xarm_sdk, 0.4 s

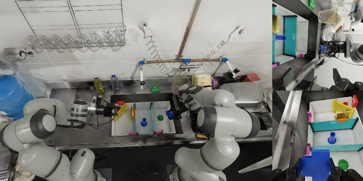R 415 -271 105, -6 58 -81, 100 -2 -9, 60. L 431 114 179, 3 -95 -31, 8 -31 95, 88. Camera -122 16 1250, 56 -3 -83, -5 -100 0
right.set_servo_cartesian([415.3, -270.7, 104.7, -173.5, -35.3, 85.2])
right.set_gripper_position(583)
left.set_servo_cartesian([430.8, 113.7, 178.7, 108.1, 3.8, 3.0])
left.set_gripper_position(846)

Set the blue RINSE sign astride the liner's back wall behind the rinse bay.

right.set_servo_cartesian([420.0, -227.1, 129.2, -171.3, -47.8, 85.2])
right.set_gripper_position(203)
left.set_servo_cartesian([446.4, 58.9, 182.1, 99.1, 4.2, -6.6])
